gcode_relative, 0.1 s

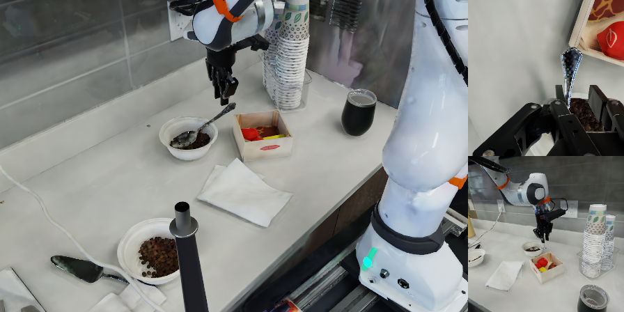R 557 5 130, 4 -3 -100, -98 20 -5, 28. Camera -197 602 745, 58 -50 -65, -64 -77 2

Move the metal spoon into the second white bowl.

G91 G1 X0.2 Y0.4 Z-0.1 A0.2 B-0.1 C-0.2 S28.3
